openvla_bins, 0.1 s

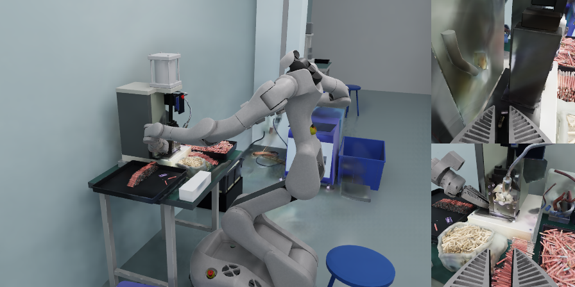R 46 -63 2106, -88 44 17, 0 -35 94, 30. L -289 45 2080, 3 27 96, 100 1 -4, 15. Camera 825, 0 -94 -34

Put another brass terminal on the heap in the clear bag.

128 128 128 128 128 128 65 128 128 128 128 128 128 36
